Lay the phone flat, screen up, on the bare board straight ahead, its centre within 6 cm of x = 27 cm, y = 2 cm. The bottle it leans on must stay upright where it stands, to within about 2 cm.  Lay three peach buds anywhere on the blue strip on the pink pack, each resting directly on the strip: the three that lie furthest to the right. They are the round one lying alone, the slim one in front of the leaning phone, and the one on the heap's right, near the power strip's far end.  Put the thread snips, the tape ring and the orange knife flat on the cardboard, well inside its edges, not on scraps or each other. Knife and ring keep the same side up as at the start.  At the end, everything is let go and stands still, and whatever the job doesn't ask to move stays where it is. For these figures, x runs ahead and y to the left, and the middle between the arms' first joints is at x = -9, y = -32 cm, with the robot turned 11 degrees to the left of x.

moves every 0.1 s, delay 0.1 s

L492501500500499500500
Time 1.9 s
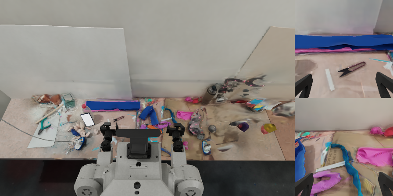C558 R559821388502535594600501497089e550812229 L434819389499534594600501500089e441812230

L483503500500498500500
L473505500499496500500
L467506500499495500500
L467506500499495500500e488500502
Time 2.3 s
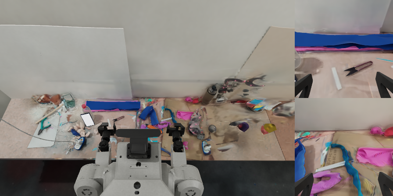C558 R559821388502535594600501497089e550812229 L427820389496535594600501504089e440812230

L467506501500495500500e487501502
L466505501500495501500
L463505501500495501500
L465504501500495500500
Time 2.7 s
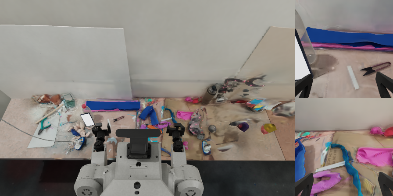C558 R559821388502535594600501497089e550812229 L415823389489536593599500512089e438812231

L466504501500495500500
L466504501500495500500
L466504501500496500500
L478502501
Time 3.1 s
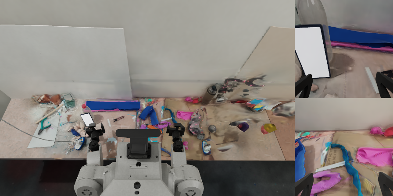C558 R559821388502535594600501497089e550812229 L401825389482536592598499519089e437813233

L481501501499498501500
L481501501500498501500
L480502501500497500500
L484501500
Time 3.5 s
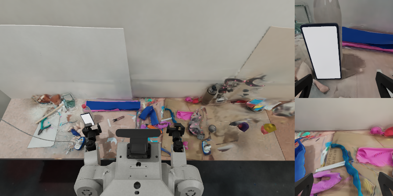C558 R559821388502535594600501497089e550812229 L394827389479536591597500523089e435814235

L489500501
L489499501500499500500
L488501500
L489500500500499501500
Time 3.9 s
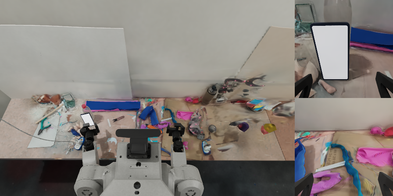C558 R559821388502535594600501497089e550812229 L390828389477536590597499525089e435814236

L490500501500499501500
L490499501
L489499501500499500500
L492498500
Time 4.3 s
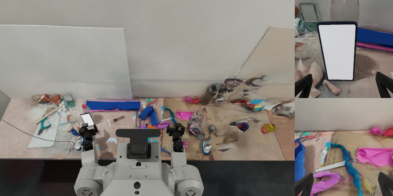C558 R559821388502535594600501497089e550812229 L387828389475536590596500526089e434814237

L496498500
L498498500
L498498500
L498498500
L498498500
hold
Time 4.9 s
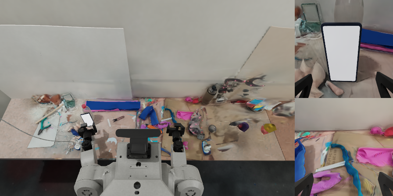C558 R559821388502535594600501497089e550812229 L385828389475536590596499527089e433815238

hold
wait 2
L498502506
L496504511500502500500
L493506520500504500500
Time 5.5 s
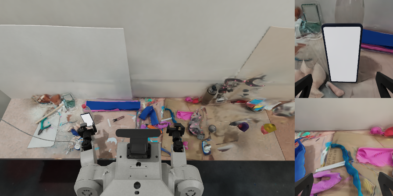C558 R559821388502535594600501497089e550812229 L385828390476536590596499526089e432815239

L491506524500504501500
L491506525500503501500
L494504522
L496504518500502500500
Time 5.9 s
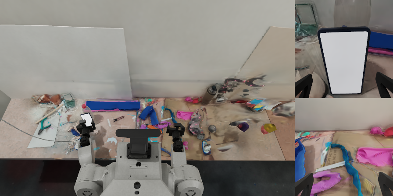C558 R559821388502535594600501497089e550812229 L381831398479537591597500522089e427816245

L499503511
L499503509
L499503509
L499505509
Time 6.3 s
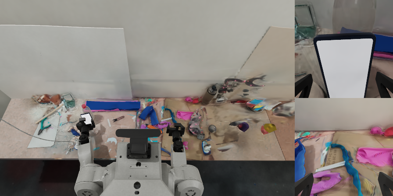C558 R559821388502535594600501497089e550812229 L380832403481537591598500521089e424817250

L500503509
L499502508
L499503508
L500502507
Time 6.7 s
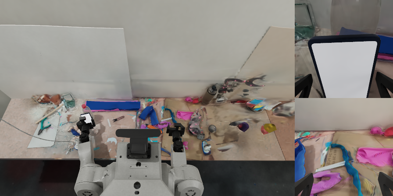C558 R559821388502535594600501497089e550812229 L379834406481537591598500521089e424818253

L501501504
L501500502
L501501500500500500460
L501501500500500500460
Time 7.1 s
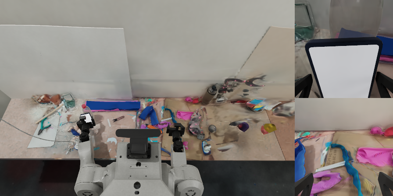C558 R559821388502535594600501497089e550812229 L379834407481537591598500521082e423818254

L500501500500500500460
L501501500500500500460
L501501500500500500460
L501501500500500500460
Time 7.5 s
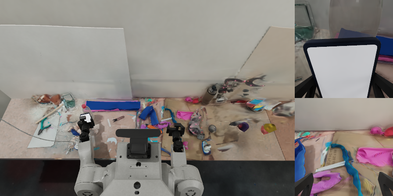C558 R559821388502535594600501497089e550812229 L379834407481536591598500521075e423818254

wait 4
L500491499
L500482498501500500490
L501470496
L502460496504501501490
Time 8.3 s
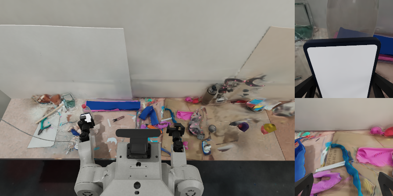C558 R559821388502535594600501497089e550812229 L380832406482538591598499520075e423818253

L508460493500501501490
L514464490496502502490
L524476488491504502490
L529485487488505502490
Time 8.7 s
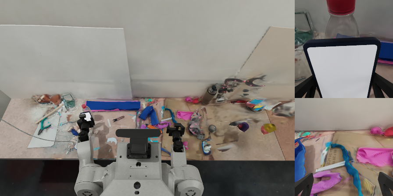C558 R559821388502535594600501497089e550812229 L385821403483542589598501518075e423817251

L530492487487505502490
L527491488488505502490
L521492491490504502490
L516492493491503502490e453486498
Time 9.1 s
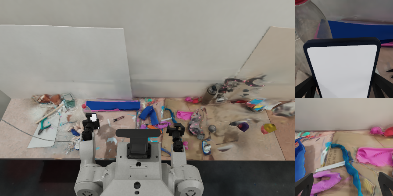C558 R559821388502535594600501497089e550812229 L398821397490559580599504510075e419816250

L512493495493502502490e423474498
L513495494491504502490e406465500
L514498491489504503490e400457506
L516501490488505503490e402453512
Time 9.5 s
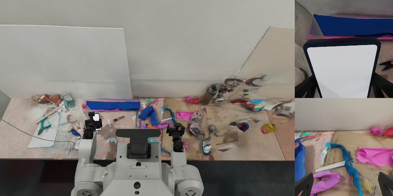C558 R559821388502535594600501497089e550812229 L402820396491565576600505508075e405812250

L518504488485506504490e403448520
L521506487483506503490e406446528
L521509486481507504490e408442537
L521510486479507504490e412440546
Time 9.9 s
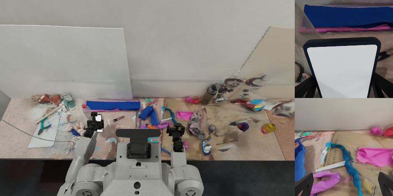C558 R559821388502535594600501497089e550812229 L407822394494572569600505503075e386803253

L522514485476508505490e417437555
L521516484474509505490e423436562
L521520483472509505490e431436570
L519521483470509506490e441438575
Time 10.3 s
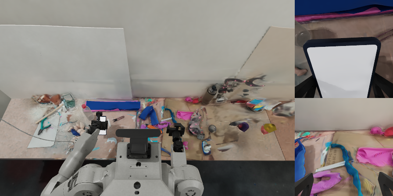C558 R559821388502535594600501497089e550812229 L415826391498582557600505495075e370793263

L516520484470509507490e434412593
L514520485470509507490e438399604
L511520484470508507490e445397606
L506522481468507508490e452395607
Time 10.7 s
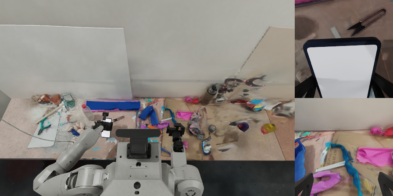C558 R559821388502535594600501497089e550812229 L425831389503590543599504486075e360784277

L502525477466506509490e458394607
L498527475465506509490e464394608
L495529473462505510490e469393610
L492531471460505511490e475392613
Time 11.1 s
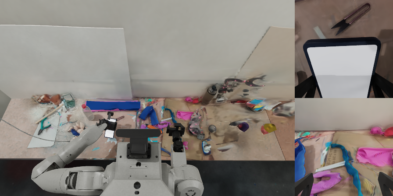C558 R559821388502535594600501497089e550812229 L433833389507593536598501478075e357778289

L491536470457506512490e484392620
L491542468454507513490e492395625
L487550469455506514490e498402621
L482554470456505515490e501409615
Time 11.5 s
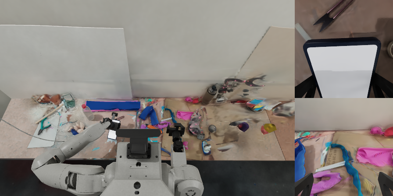C558 R559821388502535594600501497089e550812229 L440836387509596526596498473075e356773298

L477556473458504515490e504414609
L472552476462503516490e504418601
L467550480466502515490e505424593
L464548484469501515490e506430584
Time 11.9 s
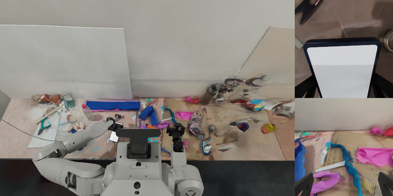C558 R559821388502535594600501497089e550812229 L443842383509599514595496469075e357769308

L463545487473500514490e506437576
L462541491476499514490e507443567
L462537494480499513490e506450558
L464532498484498511490e506457550
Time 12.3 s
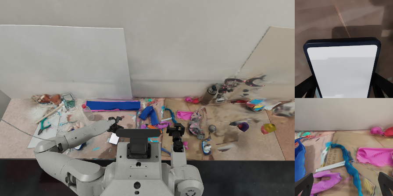C558 R559821388502535594600501497089e550812229 L442850380505600502594496467075e357763316

L467528501487498510490e506465541
L471522505491498508490e506472533
L478513508494498506490e505479525
L486504510497499504490e503486516
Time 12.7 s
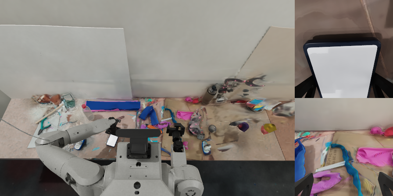C558 R559821388502535594600501497089e550812229 L436857377498600491595499468075e358758324

L500500500500500500490
L500500500500500500490
L502496506
L503496504
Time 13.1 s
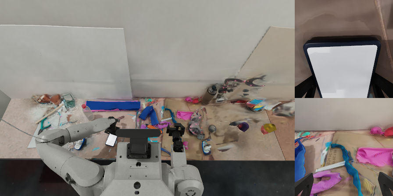C558 R559821388502535594600501497089e550812229 L435858378496599490595500469075e358756326

L502497503
L502497503501500499515
L502497503501500499515
L502496503501500500514
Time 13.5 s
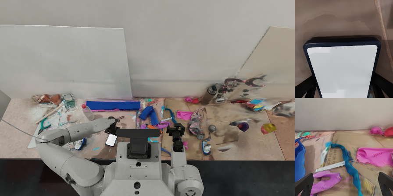C558 R559821388502535594600501497089e550812229 L435858379496600491595501468080e358756326

L502498500
L501490499
L500482499
L497472500502498499471
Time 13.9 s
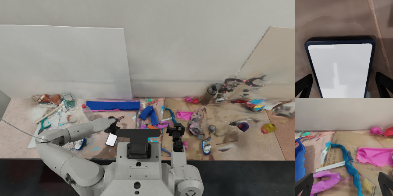C558 R559821388502535594600501497089e550812229 L436856378497600491595500468088e358755326

L490465503504497500471
L479470502508492501482e479477480
L472478501512488501500e477480471
L466487500514486500500
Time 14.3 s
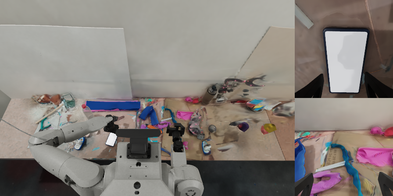C558 R559821388502535594600501497089e550812229 L433844380498600499597502475057e353749321

L463495495513485500500
L464499492513485500500
L466499493513485500500
L466498494513486500500e486492462
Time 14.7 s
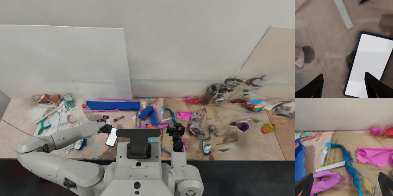C558 R559821388502535594600501497089e550812229 L420841380496598520600504496058e345743308

L466497495513486501500e488492464
L477500494509490500500e492495475
L478503489506491500500
L481502492506492500500
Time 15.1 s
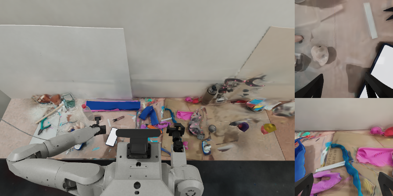C558 R559821388502535594600501497089e550812229 L409839380492594534599504513058e341741297

L482498497508492500500
L486499497505495500500
L487499498504495501500
L490500497504495500500
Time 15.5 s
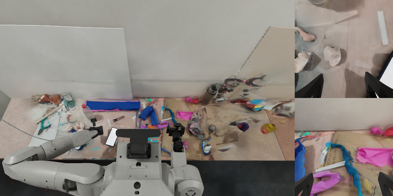C558 R559821388502535594600501497089e550812229 L404839380489590542598502522058e339738292

L491500497504496500500
L489501496503496500500
L490500497503496500500
L491499497503496500500
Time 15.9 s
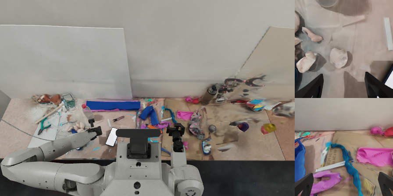C558 R559821388502535594600501497089e550812229 L401838379486588546596500528058e339737290

L492500497503497500500
L495501497
L497501497
L499500498
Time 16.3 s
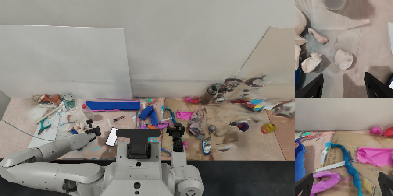C558 R559821388502535594600501497089e550812229 L399838379485586549595499531058e338736289

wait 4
L499509502
L498517505499500501500
L497524508
L500524510
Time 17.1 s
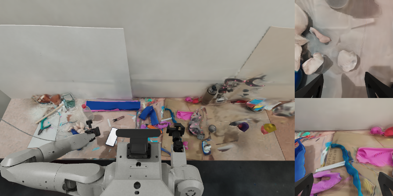C558 R559821388502535594600501497089e550812229 L397841379484586548595500531058e339737289

L502521509
L501513506
L501510505
L500509506
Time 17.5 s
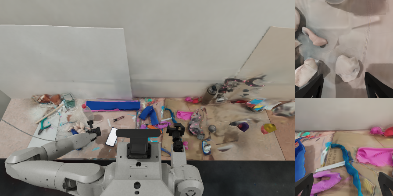C558 R559821388502535594600501497089e550812229 L396848382484586548595500531058e340741293

L499510506e504511503
L500509505e503511502
L501511501
L501512500
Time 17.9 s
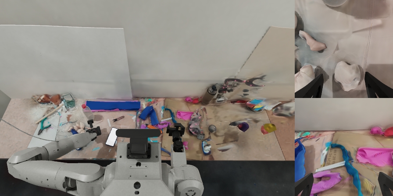C558 R559821388502535594600501497089e550812229 L396851384484586548595500532058e341744293

L501509504
L501506505
L502504503
L502502501
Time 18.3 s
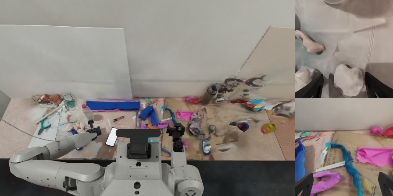C558 R559821388502535594600501497089e550812229 L395853385484586548595500532058e342745294

L502501501500500501463
L502501501500500501463
L502501501500500500476
hold
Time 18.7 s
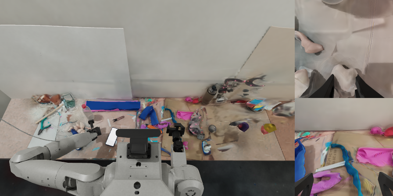C558 R559821388502535594600501497089e550812229 L396853385484586549595500531026e342746295

hold
hold
L500501500500500500506
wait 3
L500492500
L501483500
L502473506
L503468511500499500500
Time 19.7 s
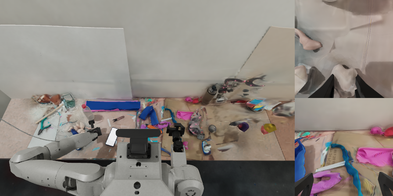C558 R559821388502535594600501497089e550812229 L397852384484587547595501531026e342745295

L504470526502497501500
L509479532502496500500
L513491533500496500500
L518497534500497499500
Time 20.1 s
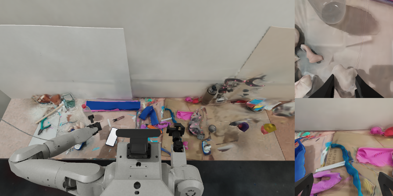C558 R559821388502535594600501497089e550812229 L398843392481586547593502536026e342745298

L516497536501497499500
L513496537501496500500
L510494537501496500500
L510493537501497499500
